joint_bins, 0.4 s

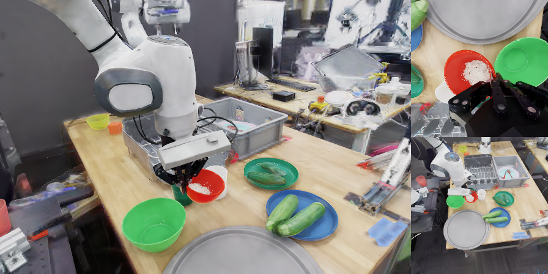R joints -27 8 14 -146 10 155 -103, 456 -88 139, 6 10 -99, -98 19 -4, 6. Camera 231 -523 502, 51 75 -43, 81 -59 -6

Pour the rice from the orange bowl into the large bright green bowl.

136 107 131 115 138 102 187 1
